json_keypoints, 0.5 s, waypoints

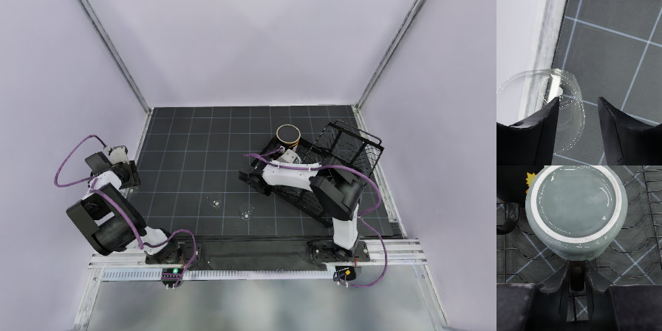R 295 -116 77, 65 -57 -50, -66 -75 0, 13. L 276 509 70, 56 21 -80, 26 -96 -6, 40. Camera -111 15 856, 50 1 -87, -1 -100 -2
{"right": {"points": [217.0, -47.4, 136.6, 306.0, -104.1, 77.2, 284.4, -128.6, 77.1]}, "left": {"points": [208.3, 484.6, 166.4, 283.9, 480.5, 68.6, 268.2, 538.2, 72.4]}}

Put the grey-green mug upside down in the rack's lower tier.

{"right": {"points": [219.4, -46.4, 134.2, 317.8, -91.2, 73.6, 276.6, -137.7, 72.9]}, "left": {"points": [210.8, 484.4, 166.9, 283.9, 498.7, 72.2, 278.8, 518.0, 73.3]}}
